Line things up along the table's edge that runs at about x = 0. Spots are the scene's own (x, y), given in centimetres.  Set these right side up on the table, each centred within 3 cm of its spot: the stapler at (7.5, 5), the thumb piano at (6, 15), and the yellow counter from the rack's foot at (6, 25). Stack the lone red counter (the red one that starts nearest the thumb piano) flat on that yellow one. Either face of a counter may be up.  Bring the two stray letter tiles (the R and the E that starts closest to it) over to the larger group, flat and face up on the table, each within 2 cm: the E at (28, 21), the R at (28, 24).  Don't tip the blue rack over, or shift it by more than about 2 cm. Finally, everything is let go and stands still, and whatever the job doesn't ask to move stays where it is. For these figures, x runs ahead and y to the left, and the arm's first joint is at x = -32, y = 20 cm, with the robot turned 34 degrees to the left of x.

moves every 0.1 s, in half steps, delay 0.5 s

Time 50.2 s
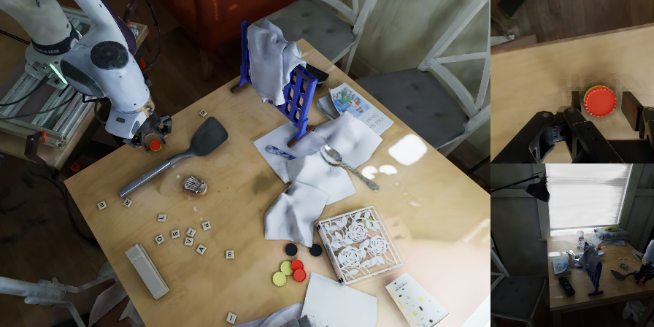C563 R434702368500600501589500546048e388539399

R589464390502442505514
R596486389505442504506
R593504401507446503510
R586514410507450503505
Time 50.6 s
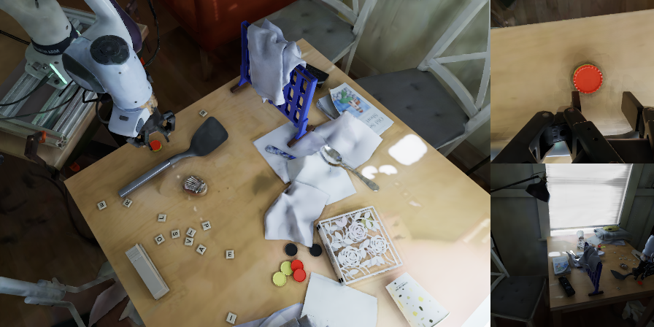C563 R441693362501600499583500555050e386538401

R568518429507458503505
R554514444507466503500
R533510465505478503500
R518504482505486503500
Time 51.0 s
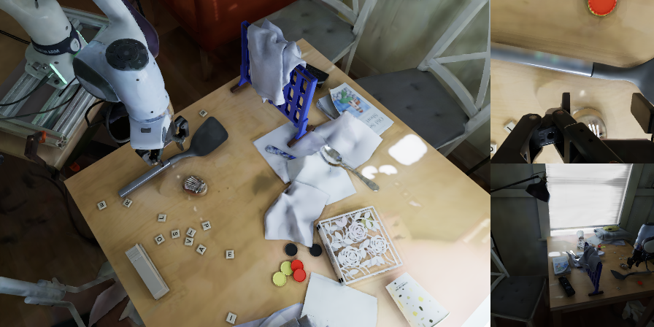C563 R454687346500600497565502576066e387540398

R507500495505492503500
R500496500505494503500
R497494501503494504500e503498504
R496494503503496504500e502498505
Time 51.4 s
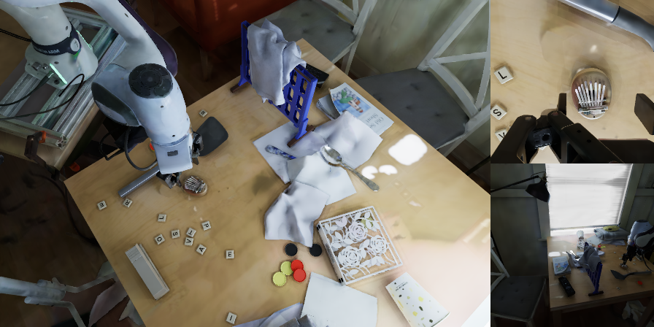C563 R462689337500600498552502585071e390546390

R496494503
R498496504
R500496504
R502498505
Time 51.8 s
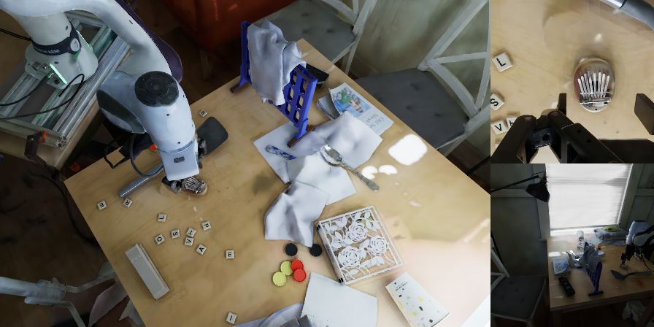C563 R464690335500600499549501587071e391548387

R502498505
hold
hold
R496498498
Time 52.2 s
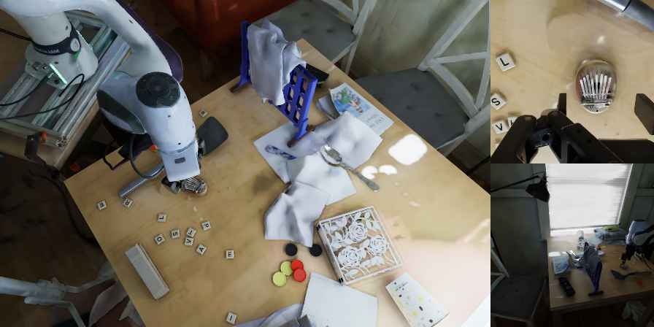C563 R464689335499600499548501588071e391548387

R495498497
R496498498
R498496499
R498496499
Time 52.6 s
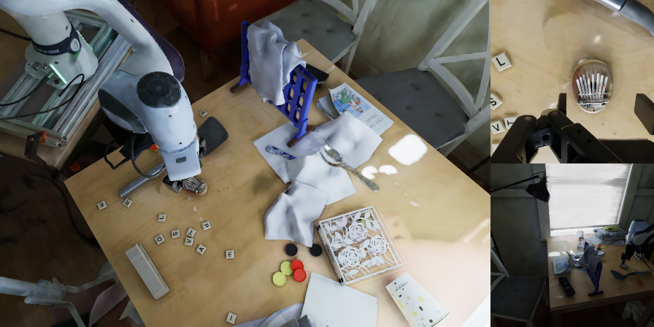C563 R464689336499600500548500588071e391548387

R500496500
hold
hold
hold
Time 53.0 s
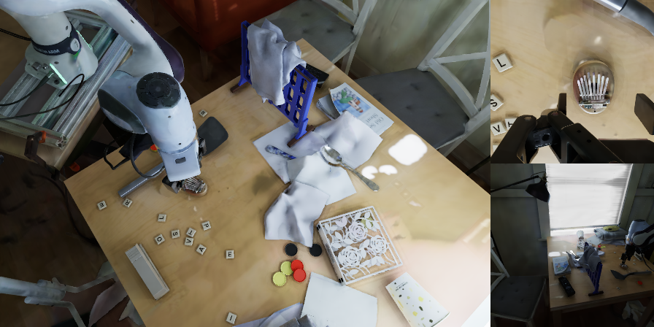C563 R464690335499600500548500588071e391548387

hold
hold
R495526502500498500500
R493552505500496500500
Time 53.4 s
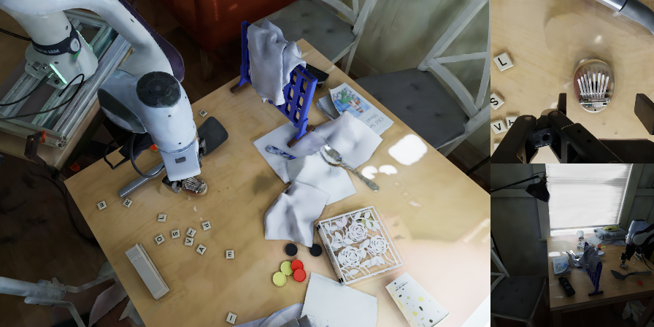C563 R464689335499600500548501588071e391548388

R493566505
R501574503
R507566499
R512558495
R512546493
R514538489
